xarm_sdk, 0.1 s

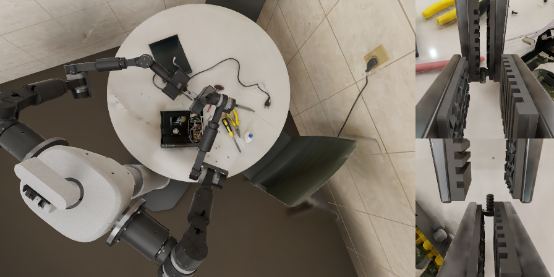R 548 -40 79, 1 37 -93, 100 -1 0, 5. L 547 -10 84, -2 -92 -38, -100 2 0, 15. Camera 298 -293 1338, 10 7 -99, 58 -81 0
right.set_servo_cartesian([547.9, -39.9, 79.1, 179.8, -22.0, 89.7])
right.set_gripper_position(49)
left.set_servo_cartesian([546.7, -10.0, 83.6, 179.5, -67.5, -90.4])
left.set_gripper_position(155)

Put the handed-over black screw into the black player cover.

right.set_gripper_position(22)
left.set_servo_cartesian([546.7, -12.2, 82.8, 179.7, -67.4, -90.6])
left.set_gripper_position(142)
